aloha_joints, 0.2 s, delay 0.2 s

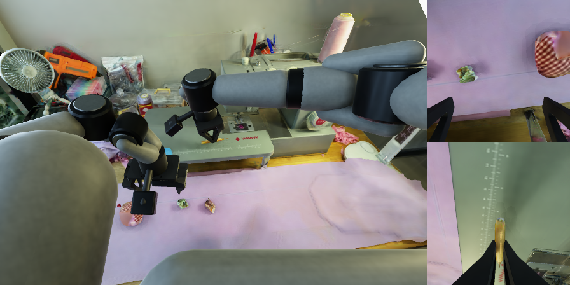R joints -67 3 -76 -85 -27 59 -90, 493 61 121, 2 -20 -98, 97 26 -3, 7. L joints -15 79 -21 -140 -31 -48 -83, 344 190 94, -1 3 -100, 1 100 3, 89. Torso joints 560. Base. Camera 65 60 545, 70 0 -72, 0 -100 0
[-0.264, 1.377, -0.374, -2.445, -0.533, -0.845, -1.455, 0.99, -1.178, 0.054, -1.323, -1.483, -0.464, 1.032, -1.569, 0.08, 0.560, 0.000, 0.000, 0.000]

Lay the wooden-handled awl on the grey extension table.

[-0.264, 1.377, -0.374, -2.445, -0.533, -0.845, -1.455, 0.99, -1.155, -0.010, -1.331, -1.370, -0.428, 0.988, -1.491, 0.00, 0.560, 0.000, 0.000, 0.000]
